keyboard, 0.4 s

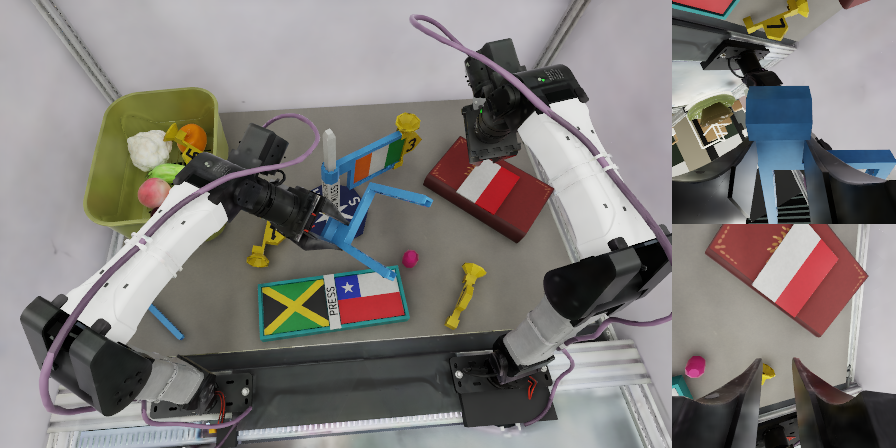R 289 560 428, 25 86 45, 96 -27 -1, 28. L 2 554 260, 71 70 -2, 44 -43 79, 38. Camera 816, -1 89 45, 100 1 0

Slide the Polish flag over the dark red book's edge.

R> d21 f28 w28 e7 j3 L> x38
